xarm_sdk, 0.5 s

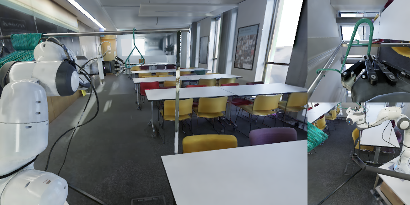R 644 279 649, 73 -68 1, 0 0 -100, 8. Camera -24 -522 734, 70 65 -29, 67 -74 -2
arm.set_servo_cartesian([643.7, 278.8, 649.4, -89.6, 0.0, -133.2])
arm.set_gripper_position(79)

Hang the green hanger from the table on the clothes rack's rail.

arm.set_servo_cartesian([641.0, 277.2, 646.7, -89.5, -0.2, -133.0])
arm.set_gripper_position(1)
